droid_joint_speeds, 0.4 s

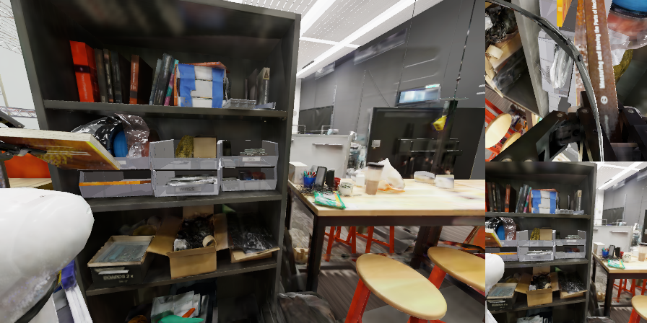R joints 42 -97 60 -161 7 113 130, 277 -98 250, 6 -91 -40, 35 -36 87, 22. Camera -356 -54 291, 53 -82 -20, -84 -54 0

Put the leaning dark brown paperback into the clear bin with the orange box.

[-0.14, 0.27, 0.41, -0.07, 0.00, 0.40, 0.54, 1.00]
